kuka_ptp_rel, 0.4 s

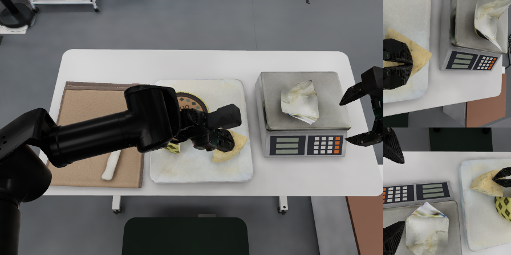R joints 30 -121 -6 -91 -48 -3 58, 439 -409 240, 3 31 -95, 100 -6 1, 95. L joints -69 24 -82 -100 51 52 -19, 413 -134 129, 5 -62 -78, -100 -8 -1, 0. Camera 170 -9 866, 37 0 -93, 2 -100 1

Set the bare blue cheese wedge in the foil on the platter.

R: PTP_REL {A1 -0.01, A2 -0.01, A3 0.07, A4 -0.08, A5 -0.06, A6 0.18, A7 -0.01}
L: PTP_REL {A1 0.33, A2 0.01, A3 -0.11, A4 -0.23, A5 0.03, A6 0.02, A7 0.39}
